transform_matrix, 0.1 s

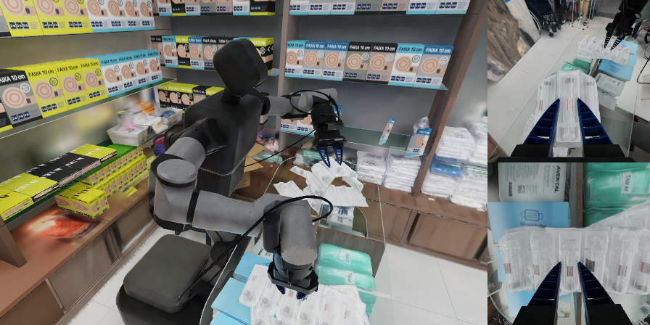R 341 -383 42, 1 21 -98, 100 -2 0, 29. L 395 44 232, 35 -65 -68, -88 -47 -1, 32. Camera 378 -844 693, -31 82 -48, 94 35 0
right matrix: 0.019 1.000 0.009 0.341 0.977 -0.020 0.210 -0.383 0.210 0.005 -0.978 0.042; gripper: 0.029
left matrix: 0.312 -0.883 0.351 0.395 -0.603 -0.470 -0.645 0.044 0.734 -0.010 -0.679 0.232; gripper: 0.032

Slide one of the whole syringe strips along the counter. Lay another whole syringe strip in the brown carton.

right gripper: 0.000
left matrix: 0.339 -0.858 0.385 0.410 -0.574 -0.513 -0.638 0.070 0.746 -0.004 -0.666 0.232; gripper: 0.000
